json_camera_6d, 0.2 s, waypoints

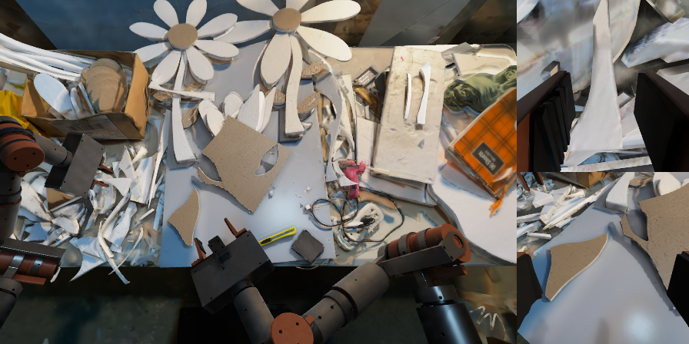R -100 143 576, -47 -50 73, 83 -53 17, 71. L -447 17 734, 9 33 94, 16 -94 31, 33. Base. Camera 783, 1 -29 -96
{"right": {"position": [-0.100, 0.143, 0.576], "rotation": [-0.301, -0.688, -0.661, 0.830, -0.530, 0.174], "gripper": 0.071}, "left": {"position": [-0.447, 0.017, 0.734], "rotation": [-0.983, -0.125, 0.138, 0.163, -0.936, 0.312], "gripper": 0.033}, "base": [0.000, 0.000, 0.000]}

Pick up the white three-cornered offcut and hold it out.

{"right": {"position": [-0.100, 0.143, 0.576], "rotation": [-0.301, -0.692, -0.657, 0.833, -0.526, 0.172], "gripper": 0.072}, "left": {"position": [-0.445, 0.024, 0.751], "rotation": [-0.982, -0.130, 0.135, 0.164, -0.947, 0.277], "gripper": 0.032}, "base": [0.000, 0.000, 0.001]}
